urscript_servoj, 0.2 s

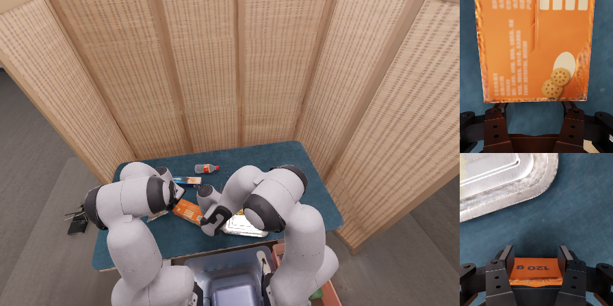R joints 26 19 16 -141 -14 159 128, 340 84 39, -1 0 -100, -88 48 1, 45. L joints 5 19 1 -142 -1 159 81, 466 302 35, -2 0 -100, -87 48 2, 44. Camera -121 -10 1131, 66 -3 -75, -8 -100 -3
servoj([0.4575, 0.3386, 0.2745, -2.4595, -0.2407, 2.7772, 2.2340]) # right
rq_move(120) # right
servoj([0.0847, 0.3248, 0.0219, -2.4709, -0.0091, 2.7735, 1.4053]) # left
rq_move(122) # left

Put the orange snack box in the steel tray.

servoj([0.4686, 0.3591, 0.2699, -2.4270, -0.2454, 2.7615, 2.2417]) # right
servoj([0.0731, 0.3076, 0.0168, -2.4946, -0.0130, 2.7848, 1.3888]) # left
rq_move(120) # left
